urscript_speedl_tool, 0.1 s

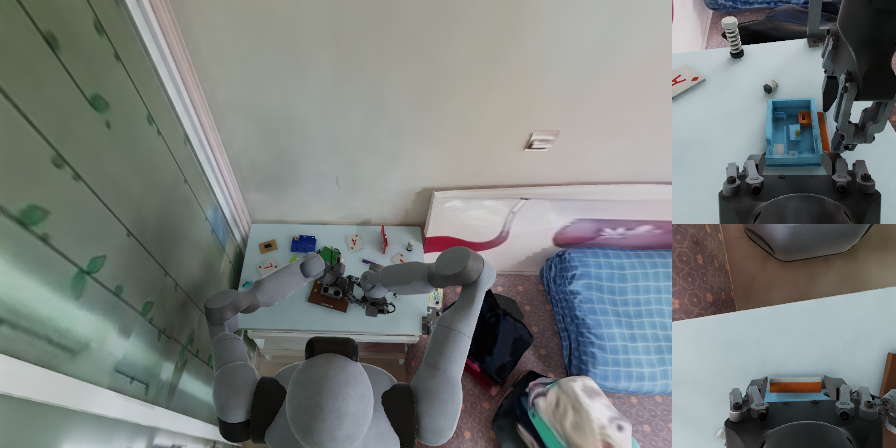R 125 1380 527, 3 100 7, -99 1 17, 65. L 94 1377 581, 70 71 -12, -18 0 -98, 63. Camera 1396, -1 83 56, 100 2 0

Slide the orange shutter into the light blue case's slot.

speedl(in_tool([0.023, -0.002, 0.002, 0.00, 0.00, 0.00]), a=5) # right
rq_move(71) # right
speedl(in_tool([0.000, 0.000, 0.000, 0.00, 0.00, 0.00]), a=5) # left
rq_move(118) # left
